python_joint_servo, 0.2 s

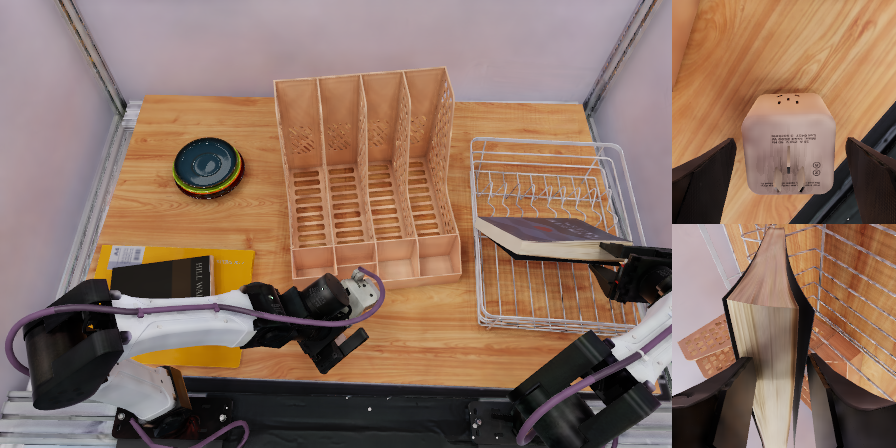R joints -56 64 45 -38 -43 53, 242 -425 178, 79 4 -61, -61 12 -78, 37. L joints -64 80 41 -20 -5 -7, 136 42 52, 29 -42 -86, -83 -56 0, 77. Camera -172 8 961, 52 2 -86, 2 -100 -1
right.servo_j([-0.981, 1.112, 0.781, -0.660, -0.759, 0.926])
right.gripper.move(0.037)
left.servo_j([-1.125, 1.398, 0.717, -0.344, -0.084, -0.117])
left.gripper.move(0.077)

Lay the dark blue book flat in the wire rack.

right.servo_j([-0.960, 1.131, 0.682, -0.497, -0.613, 0.872])
right.gripper.move(0.000)
left.servo_j([-1.121, 1.415, 0.689, -0.303, -0.094, -0.133])
